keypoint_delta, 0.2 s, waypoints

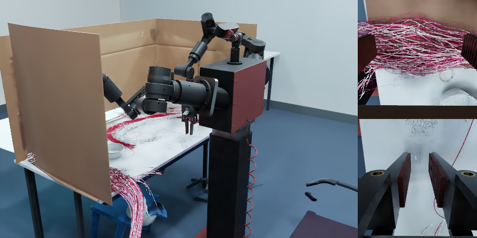R 62 809 2000, -1 100 1, -85 -1 52, 21. L -388 655 1479, -1 100 -3, -82 1 58, 86. Camera 848, 0 34 94, 100 0 0

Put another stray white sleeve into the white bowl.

R501505499495500503505500497 L500500500
